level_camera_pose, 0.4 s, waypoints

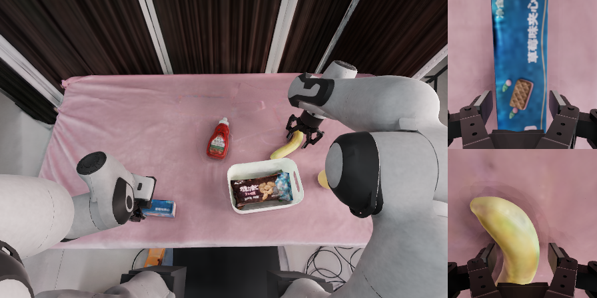R 274 851 399, -22 93 -31, 80 0 -59, 55. L -286 834 144, 8 99 -14, -8 -13 -99, 60. Camera 874, -1 92 39, 100 1 0
R569713350478593469580500441055 L429709286508599486492487401060

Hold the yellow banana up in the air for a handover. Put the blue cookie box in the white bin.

R568713350478593469580500440000 L428709286508599486492487401002
